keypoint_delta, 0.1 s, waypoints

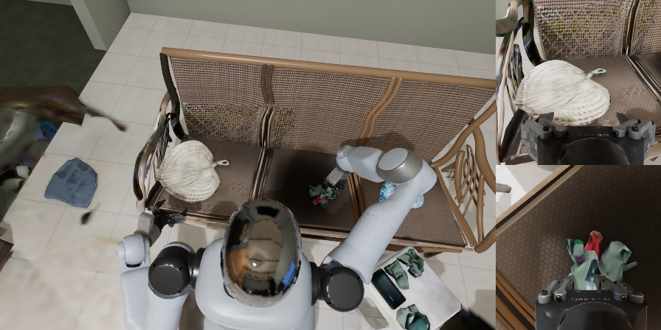R 410 1254 567, -1 100 -5, -72 3 69, 32. L -264 1132 457, 28 57 77, 94 -2 -33, 102. Camera 1285, 2 87 49, 100 -2 0

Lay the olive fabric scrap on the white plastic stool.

R500499502487500512513499486
